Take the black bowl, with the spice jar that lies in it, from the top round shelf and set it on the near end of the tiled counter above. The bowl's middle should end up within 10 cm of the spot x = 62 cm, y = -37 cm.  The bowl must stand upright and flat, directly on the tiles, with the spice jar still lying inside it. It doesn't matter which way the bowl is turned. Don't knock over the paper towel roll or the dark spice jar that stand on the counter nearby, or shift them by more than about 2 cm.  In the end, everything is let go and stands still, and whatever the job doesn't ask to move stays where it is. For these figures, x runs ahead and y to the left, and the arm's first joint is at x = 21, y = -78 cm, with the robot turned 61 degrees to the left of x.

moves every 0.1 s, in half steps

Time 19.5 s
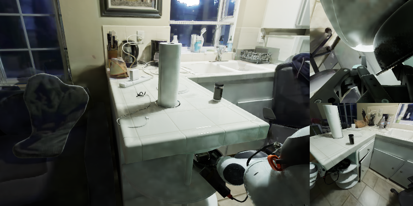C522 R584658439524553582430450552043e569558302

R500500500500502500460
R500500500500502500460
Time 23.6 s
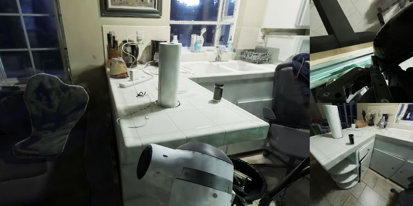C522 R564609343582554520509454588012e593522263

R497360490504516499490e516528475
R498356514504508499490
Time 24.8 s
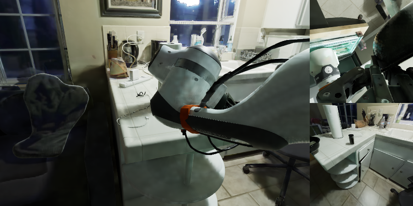C522 R569571381581557511521455587012e582519278

R492506652504488489490e437556583
R489514634504488489490
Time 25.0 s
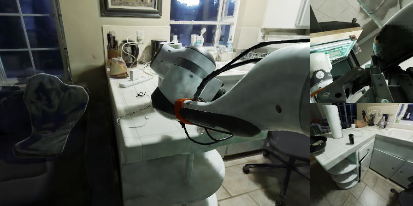C522 R570571392581557511520455587012e578521284

R485522619504488489490
R484528598504488489490
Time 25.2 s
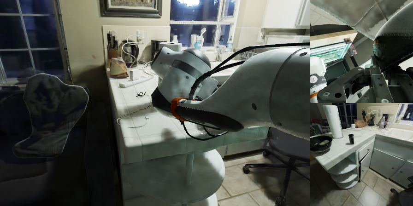C522 R570573399582556511520454587012e575522289

R482530582504488492490
R480530563502488493490
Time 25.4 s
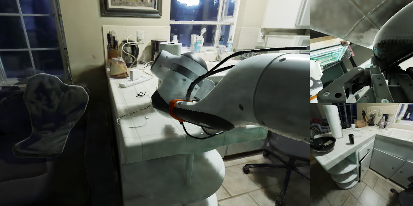C522 R570575404582556511519454587012e573524293

R480528550502488493490
R479524539504488495490
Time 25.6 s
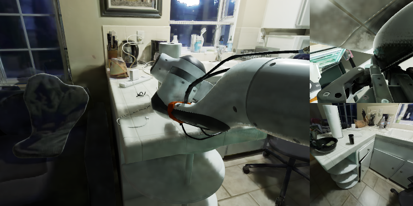C522 R570577407583555512519454587012e572525295

R480520533504490495490
R481512527504490495490
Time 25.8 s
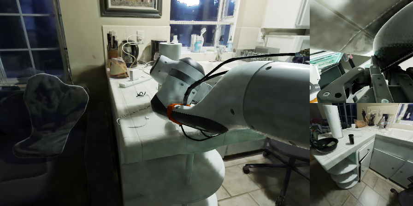C522 R570579407583555512518454587012e571526296

R484508525502490496490e493520508
R483506523502490496490e495516506
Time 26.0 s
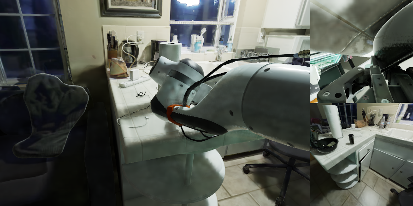C522 R570579408583555512518453587012e571526296

R484504522502490496490
R484504522502490496490
R484504522502490496490
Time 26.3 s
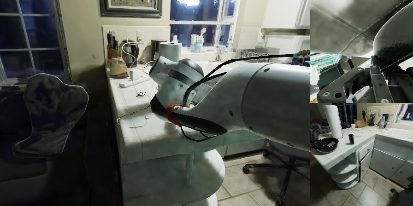C522 R569579408583555513517453587012e571527296

R487504520502492496490
R491504514502494496490
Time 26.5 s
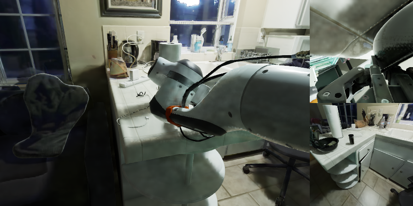C522 R568579409583554515515453587012e571527296

R496502511
R499502506
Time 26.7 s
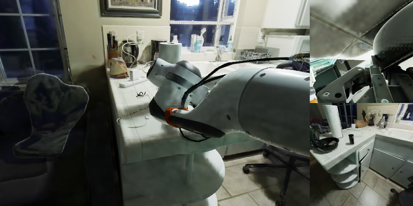C522 R568579410583553516514452587012e571528296

hold
hold
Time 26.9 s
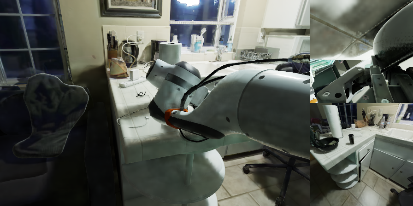C522 R568579410583553517513452587012e571529296

hold
hold
hold
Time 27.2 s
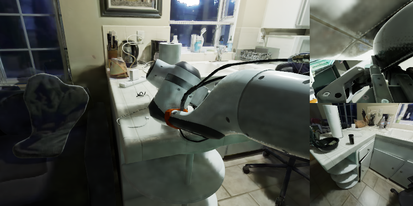C522 R568579411583553517513452587012e571529297

R502502499500500503531
R502502499498500501531
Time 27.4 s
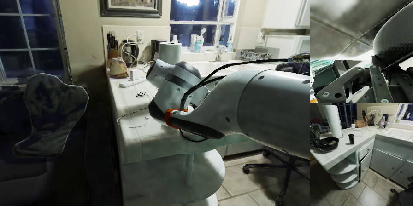C522 R568579411583553517513452587017e570529297

R502502499498502501531
R504502495498502501521
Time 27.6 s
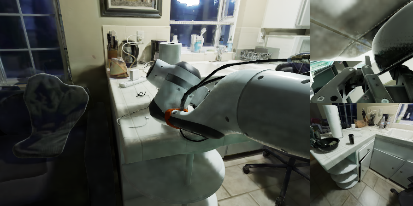C522 R568579411583553517513452587032e570529297

R502500493498502501512
R500500493
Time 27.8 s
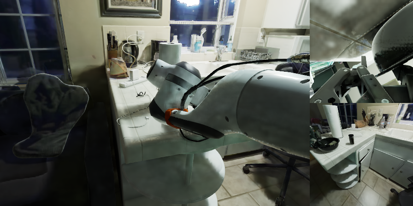C522 R568580411583553517513452587043e570529297

R500500493
R500498493
R500498493
R500498493
R500498493
R500498493
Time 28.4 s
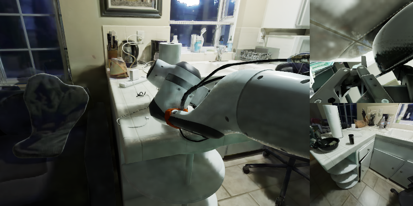C522 R568580411583553516513452587043e570529297

R501498494
R492486493
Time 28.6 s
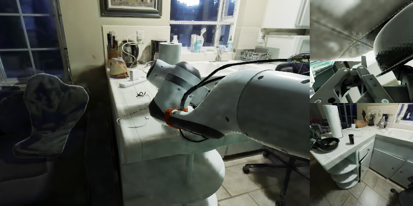C522 R568580411583553516514452587043e570529297

R482476493
R463450491
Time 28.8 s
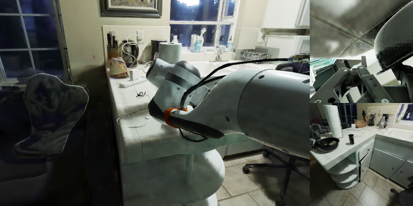C522 R568579410583553516514452587043e570529297

R444428490
R431410492500498500526
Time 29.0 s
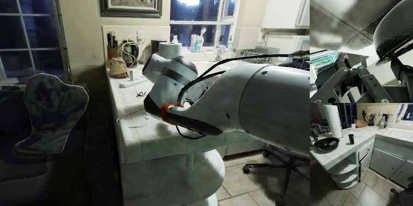C522 R563574408583554516514452587045e571528297

R425398494500500500526
R432398499499500498540
